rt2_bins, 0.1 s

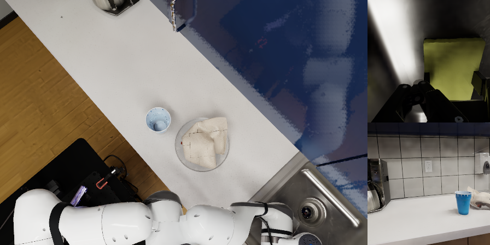R 516 -618 -112, -3 -26 -97, 99 -13 1, 60. Camera 356 -176 1174, 15 18 -97, 74 -68 -1

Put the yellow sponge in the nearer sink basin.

0 128 128 128 128 128 128 196
